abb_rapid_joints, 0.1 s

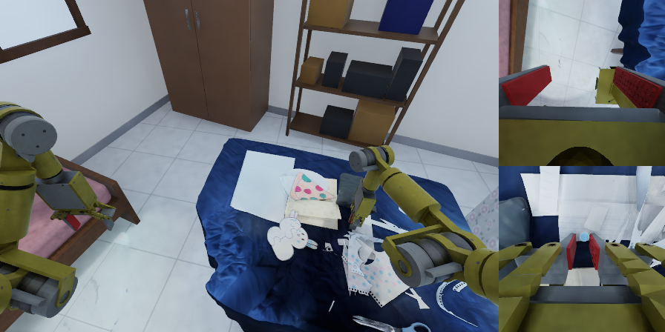R joints -49 98 -101 44 0 -87 -62, 560 -397 17, -3 -3 -100, -97 25 2, 20. L joints -122 -84 109 -115 -24 143 -33, 408 433 250, -2 2 -100, 1 -100 -2, 83. Torso joints 268. Base. Camera 59 1 831, 71 0 -70, 0 -100 -1
T_ROB_R: MoveAbsJ [-49.2,97.8,-100.7,43.7,0.1,-87.1,-62.1], vmax, fine, tool0;
T_ROB_R: g_MoveTo 19.8;
T_ROB_L: MoveAbsJ [-122.0,-84.1,108.8,-115.1,-24.1,143.5,-33.0], vmax, fine, tool0;
T_ROB_L: g_MoveTo 83.0;
Set_torso [268.0];
Set_base [0.0,0.0,0.0];

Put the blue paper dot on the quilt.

T_ROB_R: MoveAbsJ [-50.3,98.1,-100.9,45.6,-0.9,-87.6,-61.6], vmax, fine, tool0;
T_ROB_R: g_MoveTo 20.5;
Set_base [-0.1,0.0,0.0];
